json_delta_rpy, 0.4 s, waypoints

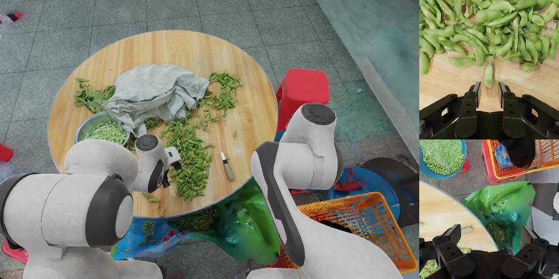R 325 -226 304, 0 1 -100, -100 0 0, 85. L 390 194 46, 1 0 -100, -87 -50 -1, 26. Camera 6 -21 1063, 50 3 -87, 4 -100 -1

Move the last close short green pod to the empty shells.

{"right": {"position": {"x": 0.0, "y": 0.0, "z": -0.1}}, "left": {"position": {"x": 4.8, "y": -3.3, "z": -8.1}, "rotation": {"roll": -0.1, "pitch": 0.3, "yaw": 0.8}}}
